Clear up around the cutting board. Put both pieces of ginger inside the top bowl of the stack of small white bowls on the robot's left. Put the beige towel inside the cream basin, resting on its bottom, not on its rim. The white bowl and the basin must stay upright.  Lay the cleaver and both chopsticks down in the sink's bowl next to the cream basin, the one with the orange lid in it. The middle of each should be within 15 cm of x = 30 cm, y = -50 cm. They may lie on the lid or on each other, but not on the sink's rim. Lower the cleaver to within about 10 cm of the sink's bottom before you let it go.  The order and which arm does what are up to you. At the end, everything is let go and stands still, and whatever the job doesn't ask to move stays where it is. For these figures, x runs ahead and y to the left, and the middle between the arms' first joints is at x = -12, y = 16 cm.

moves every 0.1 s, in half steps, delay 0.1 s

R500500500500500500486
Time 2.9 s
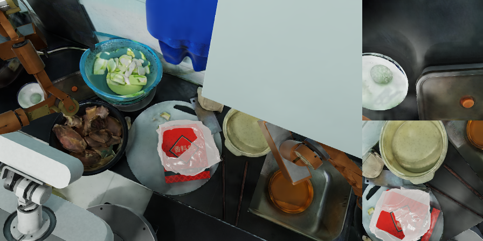C573 R565688291511595530543523413084e621631216 L364733380500600501593499537084e391729339

R503504501500502500486
R503502501500502500495
hold
hold
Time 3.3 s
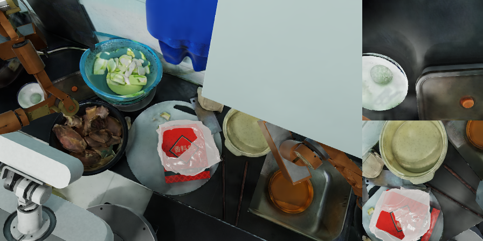C573 R565688291511595530543522413071e621631216 L364733380500600501593499537084e391729339

R503502501
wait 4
R501504508502498499500e500502504
R501510528502492495500e497500523
R500520552501484487500e490500550
R497534575501476482500e485506573
R491550593500470478500e481518590
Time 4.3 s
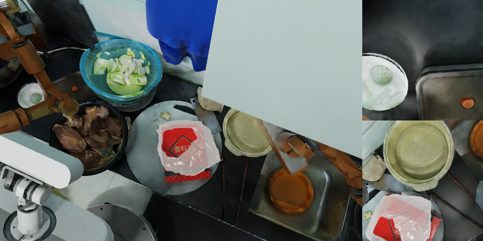C573 R565691299514594532552520417071e619632223 L364733380500600501593499537084e391729339

R483566605501464476500e476532603
R471582612501460476500e473550611
R460598612500458478500e468572611
R447614607499456481500e465590608
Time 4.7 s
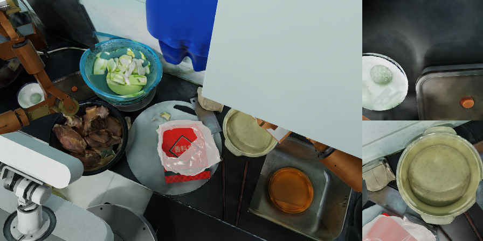C573 R561705322521590539575511435071e614640244 L364733380500600501593499537084e391729339

R439624593499456481500e460606597
R435630577498460484500e458616582
R434628560497464488500e460616564
R440618544498468490500e463610546
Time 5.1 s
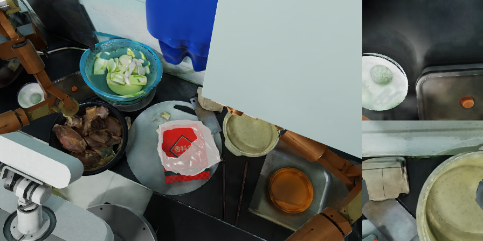C573 R550727340520587544591500458071e607658262 L364733380500600501593499537084e391729339

R450602530499476492500e467596531
R459578517498482496500e474574520
R474546506499490498500e484544509
R492520501e493518503
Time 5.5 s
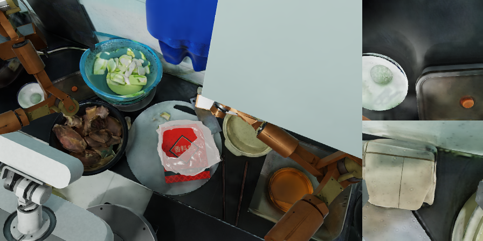C573 R539749347516587547597495477071e600678269 L364733380500600501593499537084e391729339

R498504501
hold
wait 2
R500514511496498500500e493516503
R502548530487498501500e478552509
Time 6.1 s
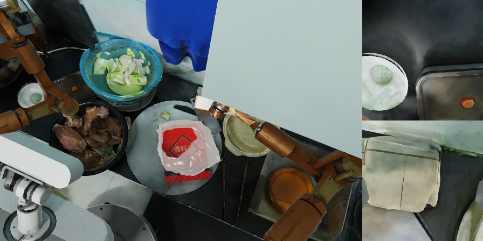C573 R538750347516587547597495478071e599680269 L364733380500600501593499537084e391729339

R504580535482498503500e467578509
R503574523484498504500e474566504
R500536506493500503500e489530500
R500510500
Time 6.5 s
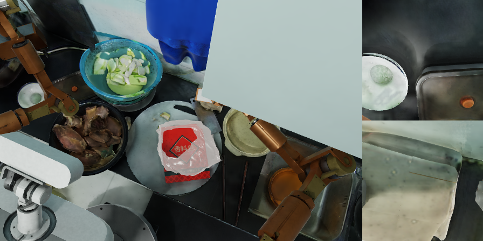C573 R539759355512591540598495480070e594692271 L364733380500600501593499537084e391729339

R501504497
R501502497
R501502497
R501504497
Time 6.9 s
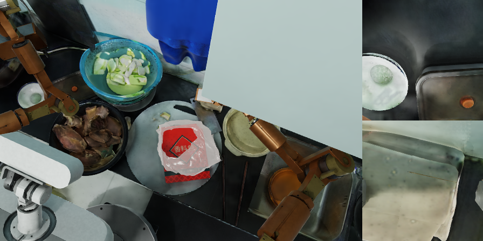C573 R538761355512591540598496480070e594693271 L364733380500600501593499537084e391729339

R501504497
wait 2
R502502499499500498493
R502502499499500498493
R504502498500500500487
R501502497500500500487
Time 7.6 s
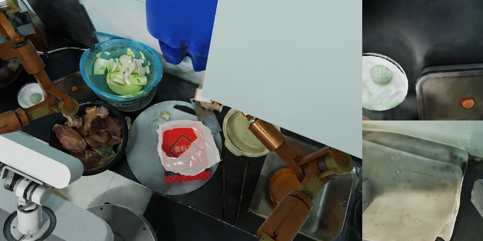C573 R538761355512591540598496480065e593693272 L364733380500600501593499537084e391729339

R501504497499498498487
R504504498497500499487
R504502498498500501487
R501502497500500500487
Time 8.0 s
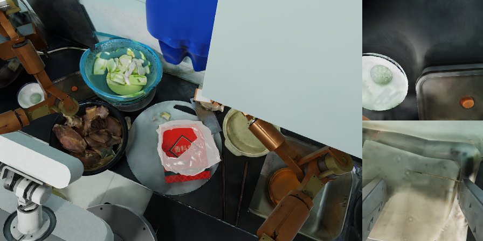C573 R537761355512591540598496480045e593693272 L364733380500600501593499537084e391729339

R501502497500500500487
R502502499500500500487
R501502497499500498487
R499502498499500498493
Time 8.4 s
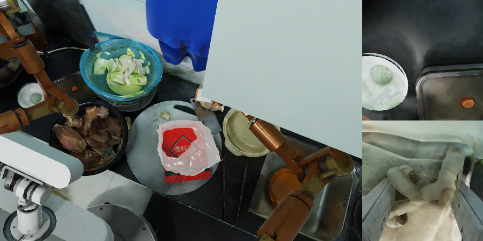C573 R539761355513591540598495480034e594693271 L364733380500600501593499537084e391729339

R499502498500500500493
R502502499498500501493
hold
hold
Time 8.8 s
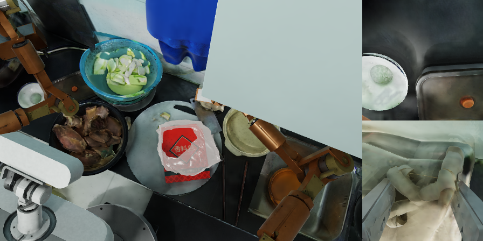C573 R539761355513591540598495480034e594693271 L364733380500600501593499537084e391729339

hold
hold
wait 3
R497476488
R493452477
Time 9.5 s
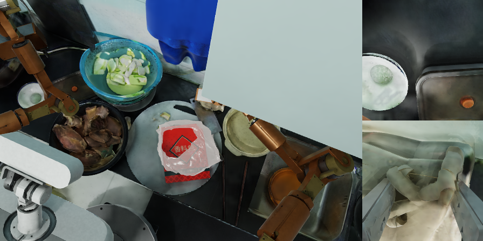C573 R539760354513591539598495480034e594692271 L364733380500600501593499537084e391729339

R491426467
R494410464
R502406458
R508406451
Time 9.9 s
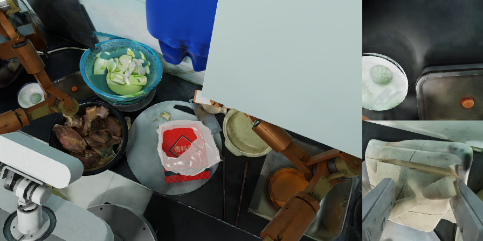C573 R537746346513592538598494480034e597685271 L364733380500600501593499537084e391729339

R514410451
R517414452
R516432461
R511446469
